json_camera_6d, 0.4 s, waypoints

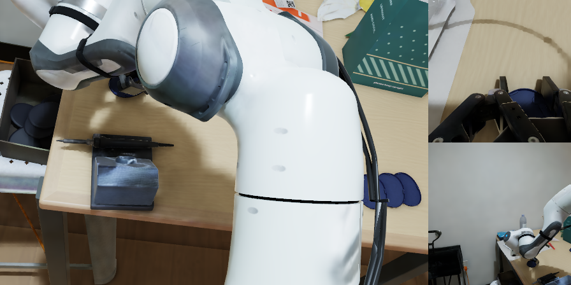R -141 -131 1080, 46 36 81, 17 86 -47, 43. Camera 867, 26 -51 -82
{"arm": {"position": [-0.141, -0.131, 1.080], "rotation": [0.874, -0.352, -0.335, 0.167, 0.865, -0.474], "gripper": 0.043}}

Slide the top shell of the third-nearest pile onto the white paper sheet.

{"arm": {"position": [-0.133, -0.134, 1.074], "rotation": [0.881, -0.362, -0.306, 0.184, 0.856, -0.483], "gripper": 0.043}}
